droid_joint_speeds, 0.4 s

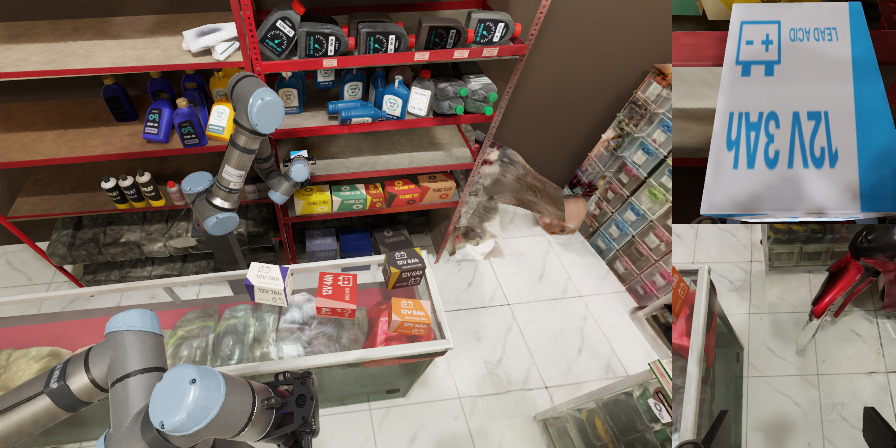R joints -72 -53 -112 -79 81 16, 367 -459 412, 46 -2 -89, -2 -100 1, 88. L joints -61 -124 -141 32 138 135, 371 668 41, 0 84 -54, -100 0 0, 77. Camera 395 -570 1141, 7 61 -79, 99 -12 0

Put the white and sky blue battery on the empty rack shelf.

[0.00, 0.00, 0.00, 0.00, 0.00, 0.00, 0.00, 0.28, -0.07, 0.14, 0.12, -0.19, 0.28, 0.58]
